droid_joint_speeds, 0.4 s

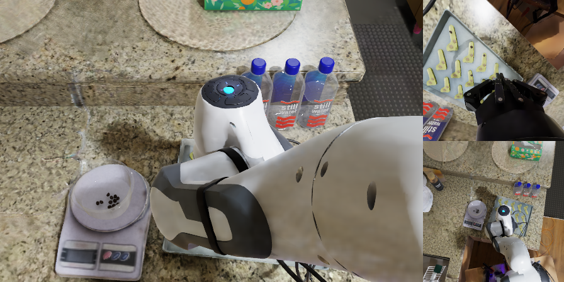R joints 3 -6 -1 -149 1 143 -10, 429 13 61, -1 0 -100, -19 98 0, 5. Camera 90 180 812, 55 -24 -80, -37 -93 2

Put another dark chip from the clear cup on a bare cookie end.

[0.01, 0.12, 0.00, -0.02, 0.00, 0.14, 0.00, 0.99]
